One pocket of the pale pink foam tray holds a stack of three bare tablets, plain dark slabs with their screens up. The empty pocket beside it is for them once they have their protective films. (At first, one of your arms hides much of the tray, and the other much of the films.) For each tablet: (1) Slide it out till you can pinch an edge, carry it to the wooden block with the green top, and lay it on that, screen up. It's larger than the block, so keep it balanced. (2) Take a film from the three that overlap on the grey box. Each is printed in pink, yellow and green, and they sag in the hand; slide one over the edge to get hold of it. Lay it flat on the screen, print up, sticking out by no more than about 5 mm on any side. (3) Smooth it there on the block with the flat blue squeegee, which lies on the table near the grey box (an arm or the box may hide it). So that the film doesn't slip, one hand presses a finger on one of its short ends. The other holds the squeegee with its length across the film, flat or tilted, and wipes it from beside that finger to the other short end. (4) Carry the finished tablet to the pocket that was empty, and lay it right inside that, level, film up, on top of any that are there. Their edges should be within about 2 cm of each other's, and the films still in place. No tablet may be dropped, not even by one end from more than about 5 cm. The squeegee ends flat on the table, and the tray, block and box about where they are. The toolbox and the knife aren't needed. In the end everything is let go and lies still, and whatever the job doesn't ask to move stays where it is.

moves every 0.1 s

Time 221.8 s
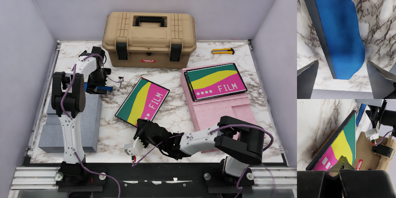C561 R488721345429547552462412529000 L432740400501600508492508401085

L500505497
L500505497
L500504497
L500505497
L500504497
L500504496
L499504494499500500488
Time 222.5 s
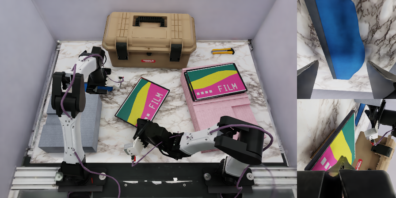C561 R488721345428547552463412529000 L432740400501600507492507401084

L499505493499500500488
L499504492499500500483
L500504494500500499492
L500504495500500499489
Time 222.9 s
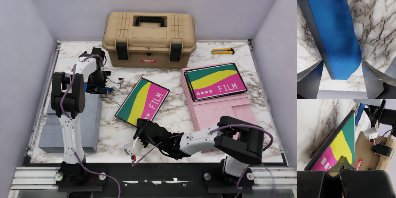C561 R488721345428547552463412529000 L432740399500600507492506401067

L500504495500500499493
R500506498 L501504496500500499482
R501511497 L501504496499500499483
R501513497 L501504496499500499486
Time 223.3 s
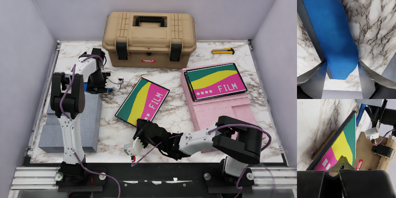C561 R488722345429547552463412528000 L432740398500600506492506401054

R501513497 L501504498500500499494
R502512498 L502489503500500499495
R504513498 L504474507500500499495
R505513497 L508458511500500499505
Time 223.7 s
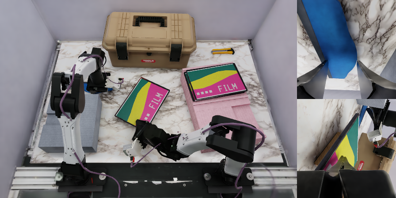C561 R486725346428546552464411528000 L433738399500600506492506400050

R506513497 L512445515
R506512497 L521440508502500499500
R507512496 L529442497500500499500
R507511496 L538445486499498499500
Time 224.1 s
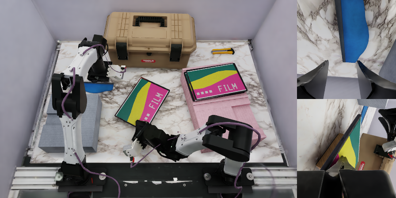C561 R486726346428545552464411528000 L437725404501599511491511401049

R507510496 L542440484501496499500
R507509496 L539441483503488498500
R507508496 L534443480503480497500
R507508496 L526451474503467495500
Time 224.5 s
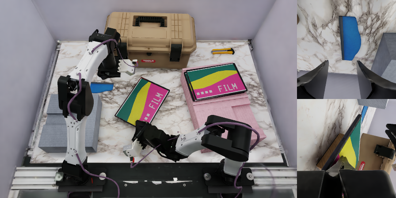C561 R486727346428545553464411528000 L452711401503599512496512401049

R507508496 L522458471502456494500
R507508497 L519468466501445492500
R504505498 L520470466502437491500
R503505498 L522472468503432491500
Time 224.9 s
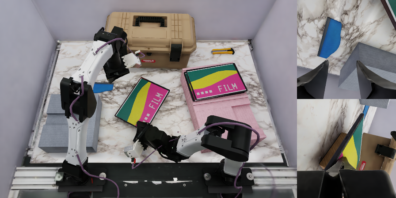C561 R487728345428545552464411528000 L458708394503599510534508406049

R503505499 L526474468503430490500
R503504499 L528479469502429490500
R502504499 L529484470501429490500
R502504499 L530488476502428490500
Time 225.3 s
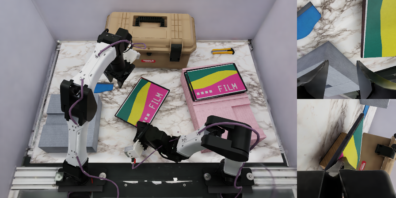C561 R487728345428545553464411528000 L467706384504599510586502449049

R502504499 L532490480502428489500
R502504499 L534492485503428489500
R502504499 L535493490504428489500
R502504499 L535495494505428489500
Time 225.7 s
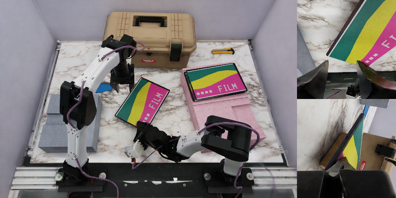C561 R487728345428545553464411528000 L476709377503600508599496510049

R502504499 L534498497505428488500
R502504499 L531499500505431489500
R502504499 L527499502505434489500
R502504499 L523500501506445490500
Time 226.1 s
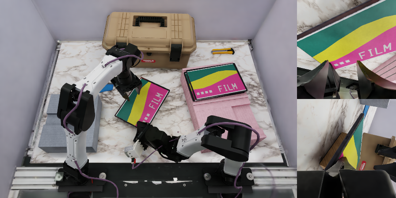C561 R487728345428545553464411528000 L483714373504600508576492565049

R502503499 L519503498506454492500
R502503499 L515504494507468493500
R502503499 L513505493507478495500
R502503499 L510505493508486496500
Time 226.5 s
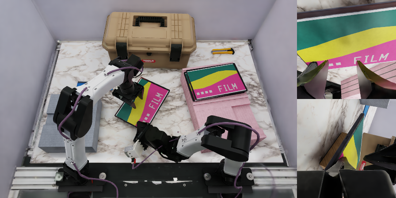C561 R487728345428545553464411527000 L487720368504600508554491584049

R502503499 L509504494508491497500
R502503499 L507501497508494497500
R501503499 L505498499508495498500
R501503499 L503493504508496498500
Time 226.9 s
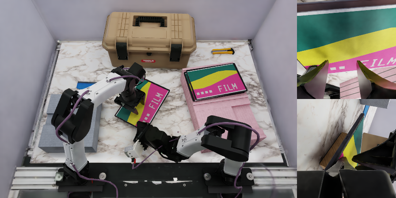C561 R487728345428545553464411527000 L489725363505599509551490586049

R501503499 L502491505507496498500
R501503499 L501488507507497499500
R501503500 L500488507506497499500
R501503500 L500487506506498500500
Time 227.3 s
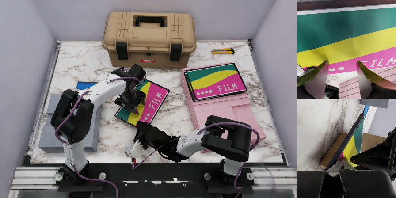C561 R487728345428545553464411527000 L489726364506599510550488586049

R501502500 L499487505506498500500
R501502500 L499487505506498500500
R501502500 L498487505506498500500
R501502500 L498488505505498500500
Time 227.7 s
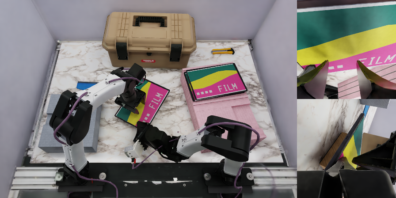C561 R487728345428545552464411527000 L489724364507599513549485586049

L498493504503498500500
L499499502
R501502500 L499502500
L499503500
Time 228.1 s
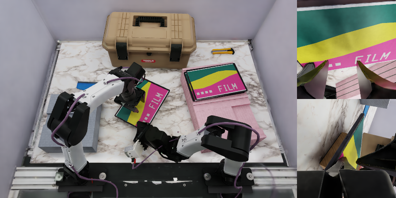C561 R487728345428545552464411527000 L489722365507599516548483586049

L500502500
L500502500
L500502499
L500502500
L500502500
L500502500
L501502500
R501502500 L501502500
R501502500 L501502500
R501502500 L500502500
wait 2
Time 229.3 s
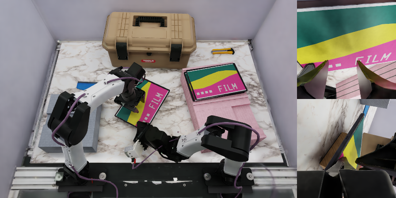C561 R487728345428545552464411527000 L489723365506599515548484586049

R501502500
hold
L501495503500501500514
L501491506
L500479515500502500506
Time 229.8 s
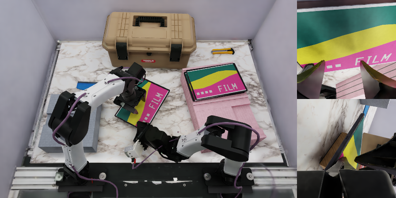C561 R487728345428545552464411527000 L489723365506599515548484586062

L499467522501503500500
L491458525502515502504
L482458522502525504506
R501502500 L470461515501541509511
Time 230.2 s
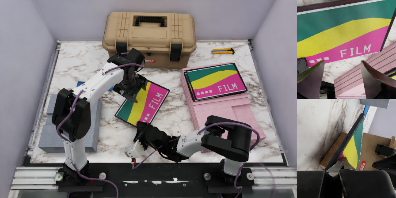C561 R487728345428545552464411527000 L489711375508598519557480580065

L462464510501553512506
L454466507501562514511
L450467506501567515507
L446473506500569515510
